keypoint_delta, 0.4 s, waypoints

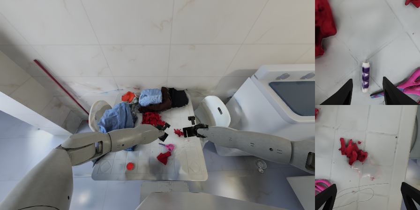R 239 777 321, -6 93 37, 99 1 14, 89. L 29 885 321, 13 98 16, 78 -1 -62, 43. Base. Camera 930, -1 81 59, 100 1 0

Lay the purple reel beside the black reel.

R500500500496500499504500501 L491520499501500497496499505 B500500500
